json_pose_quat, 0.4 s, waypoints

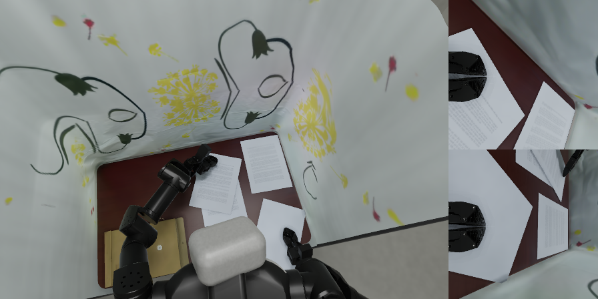R 208 -290 12, 83 14 -55, 16 -99 0, 0. L 590 18 14, 44 -54 -71, -78 -63 0, 0. Camera 70 -3 1301, 41 -2 -91, -8 -100 -1
{"right": {"position": [0.208, -0.290, 0.012], "rotation": [0.041, -0.876, -0.071, -0.475], "gripper": 0.000}, "left": {"position": [0.590, 0.018, 0.014], "rotation": [0.161, 0.836, -0.398, 0.342], "gripper": 0.000}}

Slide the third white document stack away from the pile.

{"right": {"position": [0.209, -0.285, 0.029], "rotation": [0.042, -0.879, -0.076, -0.468]}, "left": {"position": [0.574, 0.018, 0.028], "rotation": [0.157, 0.844, -0.377, 0.348]}}
